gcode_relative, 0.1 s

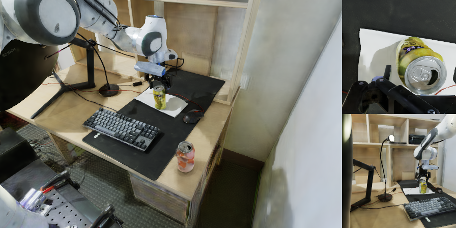R 721 57 108, 0 0 -100, -10 100 0, 88. Camera 83 -451 629, 64 44 -64, 56 -83 -1

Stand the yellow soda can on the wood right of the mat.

G91 G1 X0.0 Y0.0 Z0.0 A0.0 B0.0 C0.0 S65.5
